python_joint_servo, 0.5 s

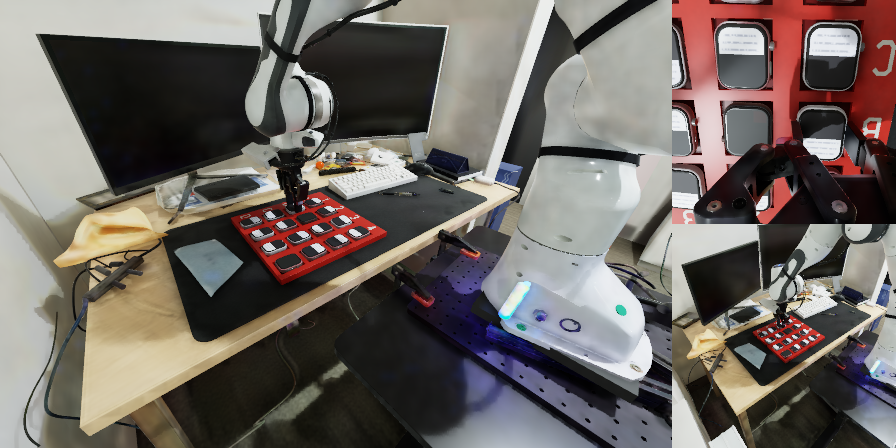R joints 32 28 -21 -123 18 148 93, 553 97 29, -1 0 -100, 99 -12 -1, 41. Camera -3 475 368, 61 -60 -52, -70 -72 1
arm.servo_j([0.556, 0.494, -0.370, -2.149, 0.311, 2.581, 1.630])
arm.gripper.move(0.041)

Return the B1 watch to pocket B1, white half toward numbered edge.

arm.servo_j([0.551, 0.502, -0.366, -2.143, 0.311, 2.589, 1.628])
arm.gripper.move(0.028)
